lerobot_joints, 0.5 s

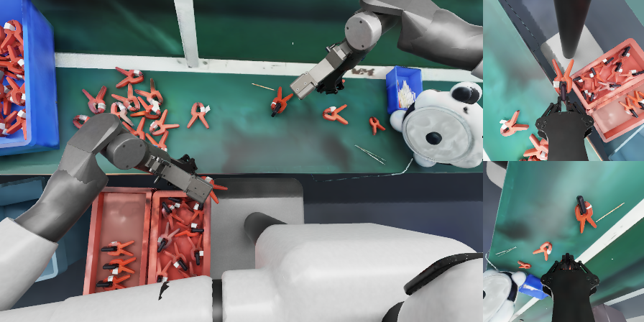R joints 110 16 -127 -83 30 16 65, 436 -97 91, -2 -6 -100, 80 60 -5, 10. L joints -95 97 120 -125 -8 -13 -67, 192 257 47, -16 -41 -90, -84 54 -10, 11. Camera 150 195 718, 13 -10 -99, -2 -99 10
{"right_j1.pos": 109.9, "right_j2.pos": 15.9, "right_j3.pos": -126.7, "right_j4.pos": -83.1, "right_j5.pos": 30.3, "right_j6.pos": 16.3, "right_j7.pos": 64.9, "right_grip.pos": 14, "left_j1.pos": -94.6, "left_j2.pos": 96.8, "left_j3.pos": 120.4, "left_j4.pos": -124.6, "left_j5.pos": -7.7, "left_j6.pos": -12.8, "left_j7.pos": -67.2, "left_grip.pos": 15}

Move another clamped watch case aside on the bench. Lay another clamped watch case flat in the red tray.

{"right_j1.pos": 111.1, "right_j2.pos": 14.7, "right_j3.pos": -125.1, "right_j4.pos": -89.3, "right_j5.pos": 35.3, "right_j6.pos": 24.8, "right_j7.pos": 61.4, "right_grip.pos": 0, "left_j1.pos": -83.5, "left_j2.pos": 108.0, "left_j3.pos": 113.8, "left_j4.pos": -118.7, "left_j5.pos": -5.4, "left_j6.pos": -26.1, "left_j7.pos": -66.5, "left_grip.pos": 0}
